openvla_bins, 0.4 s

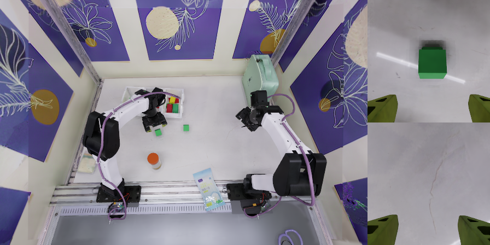R 308 -7 845, 1 11 99, 71 70 -8, 50. L -146 28 889, 4 53 85, 92 -35 17, 60. Camera 853, -1 -51 -86

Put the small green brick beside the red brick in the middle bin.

128 128 128 128 128 128 138 128 144 156 129 128 130 164
